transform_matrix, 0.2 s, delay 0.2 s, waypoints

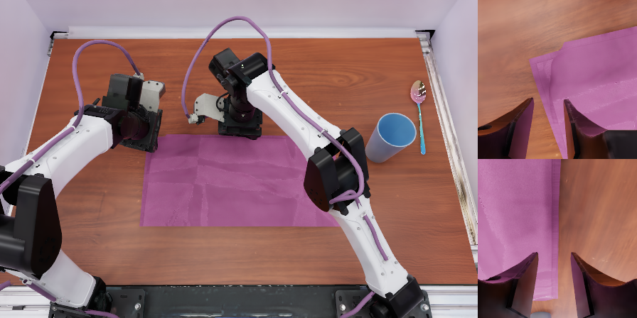R 414 -28 49, 3 10 -99, 100 0 3, 36. L 376 227 53, 41 -10 -90, -25 -97 -1, 30. Camera 1 2 851, 38 0 -92, 0 -100 0
right matrix: 0.000 0.999 0.035 0.414 0.995 -0.003 0.100 -0.028 0.100 0.035 -0.994 0.049; gripper: 0.036
left matrix: 0.875 -0.254 0.413 0.376 -0.232 -0.967 -0.103 0.227 0.426 -0.005 -0.905 0.053; gripper: 0.030

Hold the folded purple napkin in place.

right matrix: 0.000 1.000 0.029 0.414 0.996 -0.003 0.094 -0.029 0.094 0.029 -0.995 0.047
left matrix: 0.878 -0.248 0.409 0.376 -0.224 -0.969 -0.105 0.224 0.422 0.001 -0.907 0.039; gripper: 0.024
